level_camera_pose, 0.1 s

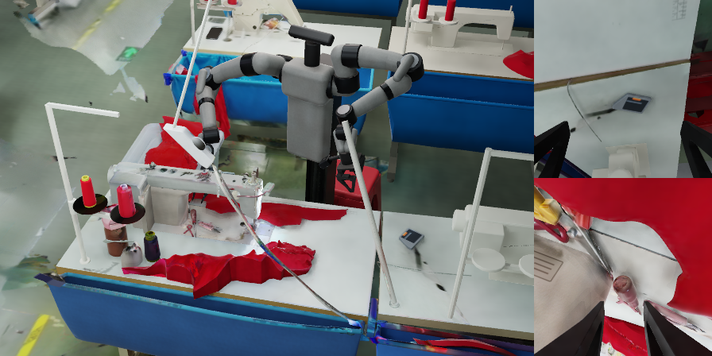R -265 1550 2022, -33 79 -51, 94 33 -9, 32. L 311 1382 1901, 29 95 -9, 38 -2 92, 89. Camera 1600, 0 58 81, 100 0 0
R434888756467579449594533491032 L578845725529595491538498592089

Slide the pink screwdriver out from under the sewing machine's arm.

R434888756468580449594533492032 L578844724529595489538499592089
